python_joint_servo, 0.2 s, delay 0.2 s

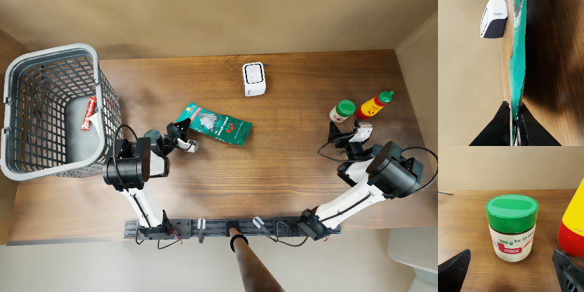R joints -46 128 38 74 -46 -10, 386 -470 46, 98 3 -19, 3 -100 -1, 98. L joints 3 120 28 72 38 99, 409 166 51, 77 -58 -26, -25 10 -96, 6. Camera 43 34 905, 29 1 -96, -2 -100 -2
right.servo_j([-0.802, 2.235, 0.655, 1.298, -0.806, -0.177])
right.gripper.move(0.098)
left.servo_j([0.053, 2.087, 0.480, 1.254, 0.662, 1.726])
left.gripper.move(0.006)

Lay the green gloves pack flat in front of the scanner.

left.servo_j([0.035, 2.097, 0.461, 1.259, 0.658, 1.728])
left.gripper.move(0.000)
